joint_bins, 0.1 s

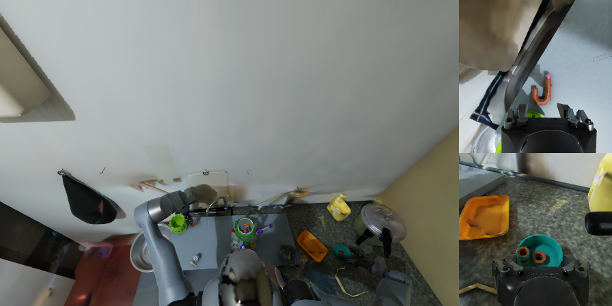R joints 94 -22 -147 34 55 23 -70, 263 -720 22, 66 34 -67, 46 -89 -1, 86. L joints 118 70 -35 -84 -97 20 34, 497 297 89, -2 -4 -100, -86 -51 4, 57. Camera -41 38 1313, 70 -3 -72, -5 -100 -1

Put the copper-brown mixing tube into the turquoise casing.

128 128 128 128 128 128 128 176 133 130 127 131 127 129 126 143
